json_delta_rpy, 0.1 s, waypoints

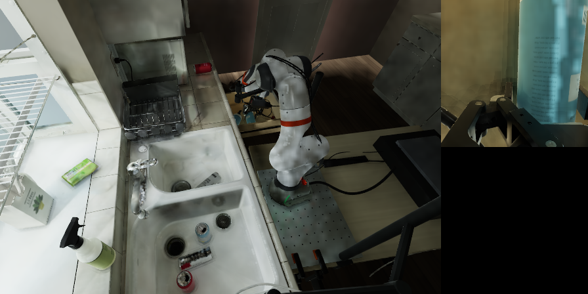R 40 -561 -161, 22 15 -96, 98 -5 21, 68. Camera 398 486 900, -9 -61 -78, -99 15 0

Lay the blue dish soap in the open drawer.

{"arm": {"position": {"x": 1.3, "y": -0.7, "z": 14.3}, "rotation": {"roll": 0.1, "pitch": -0.1, "yaw": 0.0}, "grip": 0.79}}
